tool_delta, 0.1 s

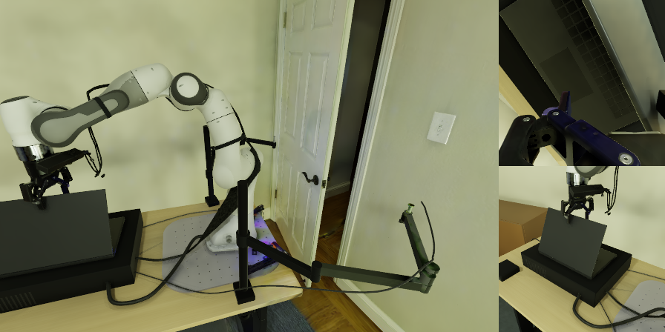R -660 467 705, 0 100 0, -20 0 -98, 83. Camera 740, 0 43 90, 100 0 0

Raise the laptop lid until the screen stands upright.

R472437536501500475501
